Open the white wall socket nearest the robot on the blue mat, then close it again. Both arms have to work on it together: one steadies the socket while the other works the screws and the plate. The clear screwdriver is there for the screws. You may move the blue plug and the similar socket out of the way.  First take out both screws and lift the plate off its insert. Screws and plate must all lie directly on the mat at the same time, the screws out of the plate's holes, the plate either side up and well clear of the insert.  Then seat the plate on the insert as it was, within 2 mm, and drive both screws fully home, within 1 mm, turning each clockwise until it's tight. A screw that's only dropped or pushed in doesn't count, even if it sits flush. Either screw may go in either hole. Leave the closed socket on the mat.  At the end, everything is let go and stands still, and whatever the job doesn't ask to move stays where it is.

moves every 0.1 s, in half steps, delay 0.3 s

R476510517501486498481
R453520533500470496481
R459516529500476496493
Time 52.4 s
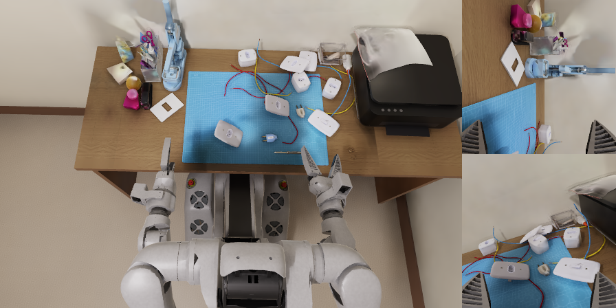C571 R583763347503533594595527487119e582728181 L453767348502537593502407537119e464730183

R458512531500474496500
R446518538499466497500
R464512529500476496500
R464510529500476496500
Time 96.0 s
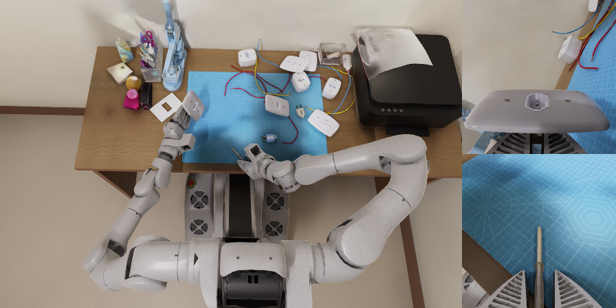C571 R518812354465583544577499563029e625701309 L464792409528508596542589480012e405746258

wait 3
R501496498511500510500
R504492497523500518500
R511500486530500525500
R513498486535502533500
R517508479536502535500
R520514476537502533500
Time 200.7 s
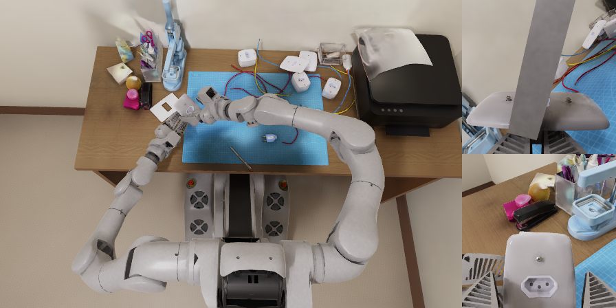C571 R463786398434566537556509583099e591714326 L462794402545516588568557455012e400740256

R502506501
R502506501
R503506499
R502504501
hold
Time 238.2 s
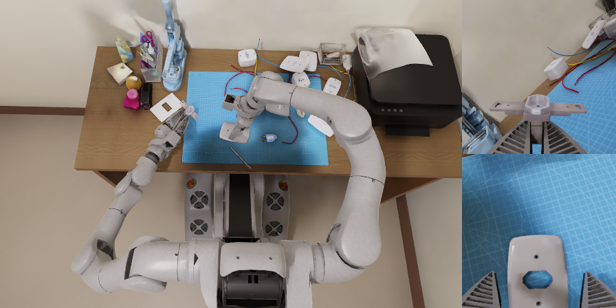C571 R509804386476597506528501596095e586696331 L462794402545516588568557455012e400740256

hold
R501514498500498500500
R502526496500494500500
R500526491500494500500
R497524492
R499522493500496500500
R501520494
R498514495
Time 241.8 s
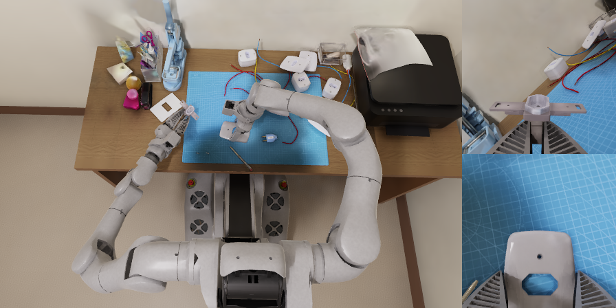C571 R510813386476597506523499597079e585700331 L462794402545516588568557455012e400740256

R501502494
R500502496
R500502496
R500502496
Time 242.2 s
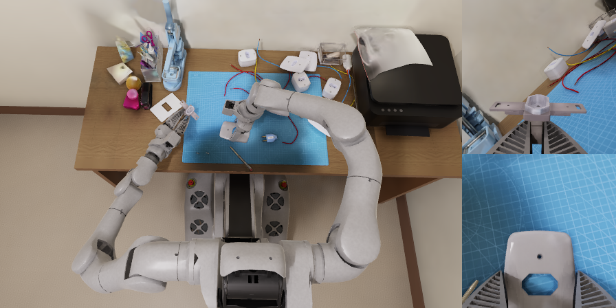C571 R510813386475597506523500597079e586700331 L462794402545516588568557455012e400740256

R500502496
R500502496
R500502496
hold
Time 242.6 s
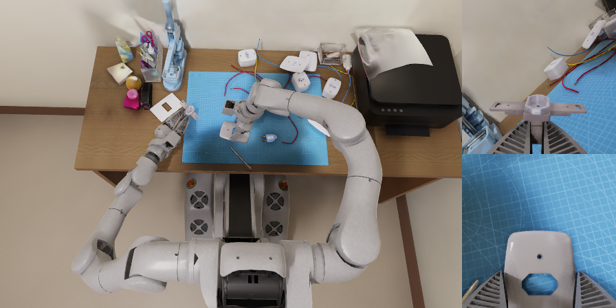C571 R510813385475597506523500597079e586700331 L462794402545516588568557455012e400740256

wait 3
R500490496
R500480496
R498458499
R496438509
R474412516506506510500
R459398520509512518500
R449410522508516524500
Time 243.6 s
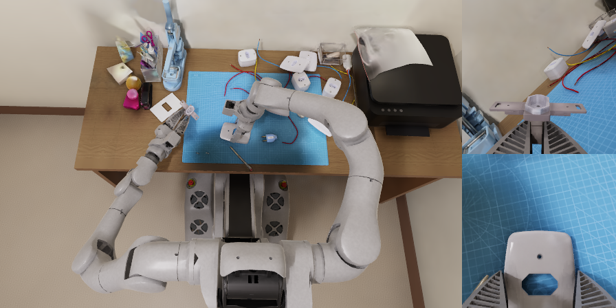C571 R510811383476597504523501597079e586699331 L462794402545516588568557455012e400740256

R441428525508520528500
R438446523510520529500
R439458520508518528500
R459474511506512520500
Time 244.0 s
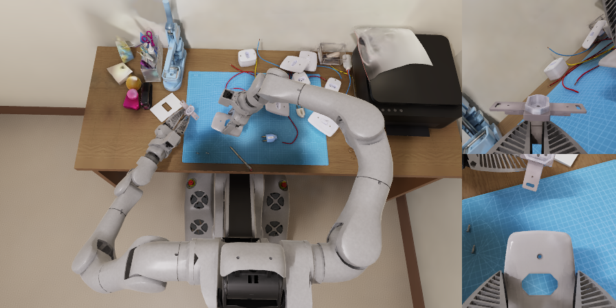C571 R500792386464592511531501595079e592694330 L462794402545516588568557455012e400740256

R458472513506512520500
R443460517508516526500
R458470513507512519500
R458476513505512518500
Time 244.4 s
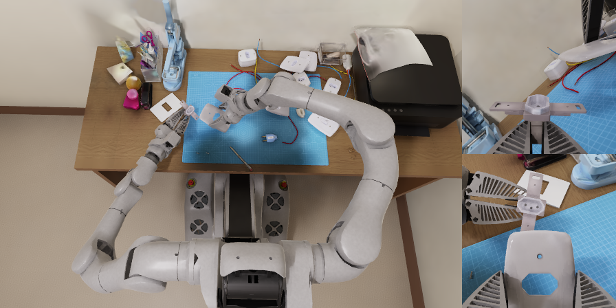C571 R489785389450584521541502591079e597698328 L462794402545516588568557455012e400740256

R442464519506516525500
R454472513506514520500
R463496513505510513500
R461506517504506511500
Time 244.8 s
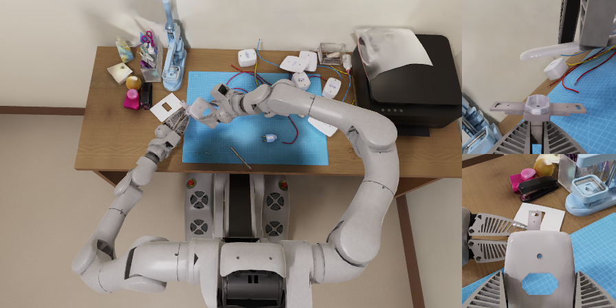C571 R479779392441575529549505587079e599704326 L462794402545516588568557455012e400740256

R463506518502506510500
R472502517503506508500
R480504515503502504500
R486504515
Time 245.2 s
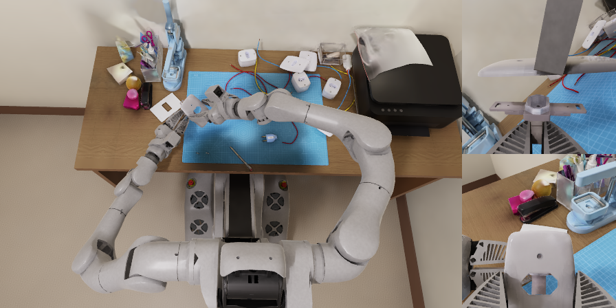C571 R471780394436568534554508584079e598710325 L462794402545516588568557455012e400740256

R488504512
R490504511
R494504508
R494504508
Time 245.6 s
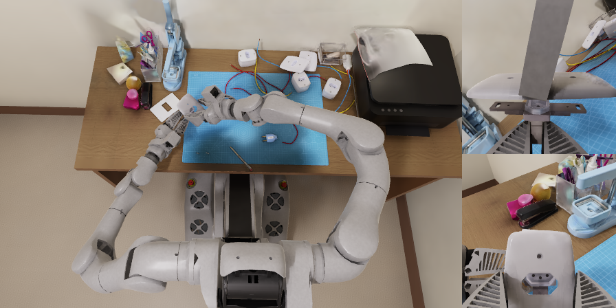C571 R467782395435567536555509583079e596712325 L462794402545516588568557455012e400740256

R493506510
R493506510
R497502507
R499498506
